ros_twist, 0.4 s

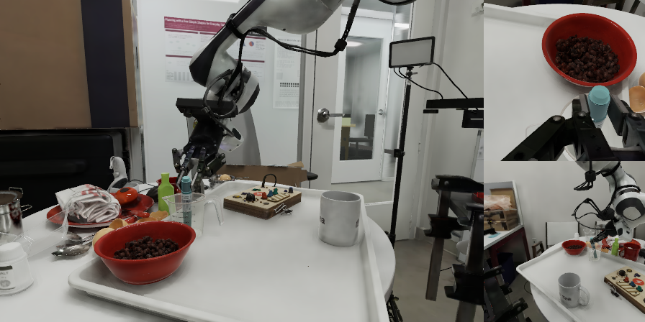R 686 22 123, -11 77 -63, 98 20 7, 21. Camera 337 519 276, 40 -90 -17, -91 -41 0

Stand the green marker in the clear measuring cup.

twist: {linear: {x: 0.003, y: 0.000, z: 0.000}, angular: {x: 0.00, y: -0.01, z: 0.00}}
gripper: {position: 0.042}
